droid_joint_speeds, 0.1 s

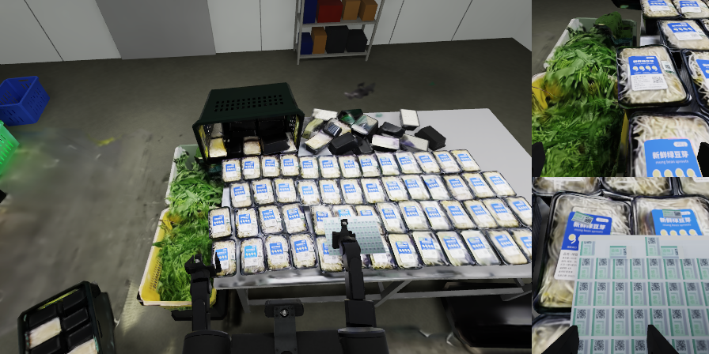R joints -13 15 -5 -92 -15 5 57, 511 -307 157, 76 1 -65, 2 -100 0, 43. L joints -8 -11 10 109 13 -1 -32, 416 311 179, 94 8 -35, 9 -100 1, 99. Camera -55 36 1335, 62 -1 -79, -3 -100 -2

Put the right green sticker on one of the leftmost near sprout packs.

[-0.45, 0.21, 0.02, 0.55, -0.15, 0.15, 0.34, 0.57, -0.09, -0.12, 0.20, 0.07, 0.09, 0.01, -0.06, 0.01]
